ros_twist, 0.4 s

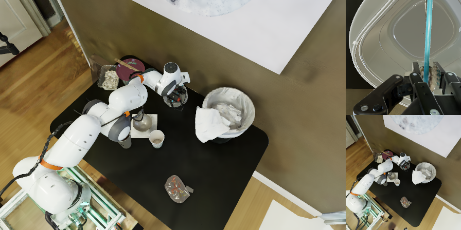R 842 15 66, 26 2 -97, -7 100 0, 25. Camera 164 -451 1291, 38 28 -88, 63 -78 2

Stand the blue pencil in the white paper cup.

twist: {linear: {x: -0.001, y: 0.001, z: 0.000}, angular: {x: 0.00, y: 0.00, z: 0.00}}
gripper: {position: 0.000}
